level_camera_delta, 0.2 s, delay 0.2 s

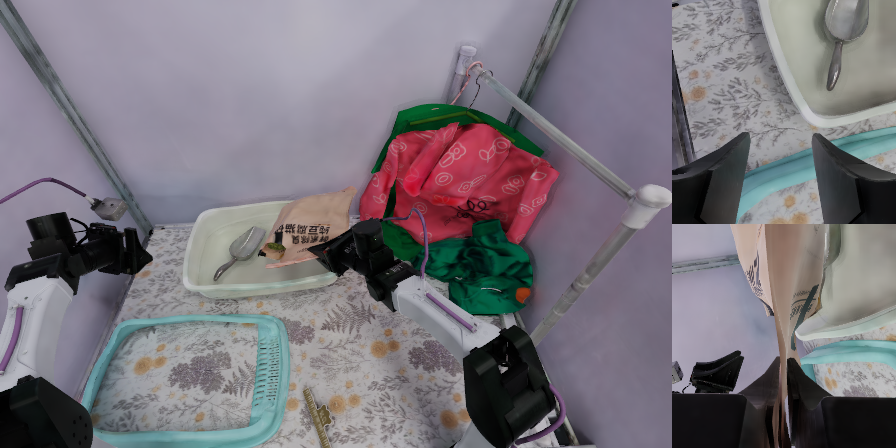R -54 628 489, -60 39 70, 31 92 -24, 5. L -470 617 468, 18 56 81, 98 -1 -20, 48. Camera 873, 0 74 67, 100 1 0

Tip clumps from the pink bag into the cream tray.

R476495519526507477495 L500500500500500500501
